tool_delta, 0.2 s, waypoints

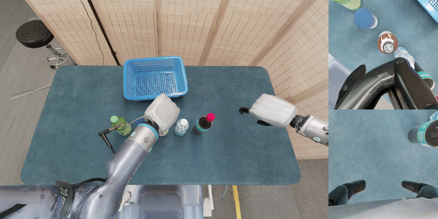R 334 489 171, 0 100 1, -83 0 56, 57, tips -12 93 120, -25 140 134, -27 83 82, -42 84 70, -57 82 62. L -7 460 157, 0 100 1, 69 0 73, 56, tips 18 90 124, 34 136 135, 32 80 80, 45 82 66, 61 82 59. Camera 740, 1 92 38, 100 -1 0

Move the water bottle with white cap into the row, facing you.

R499500500500500500505t500501498i500499500 L507490500500500502506t500501499i500500500
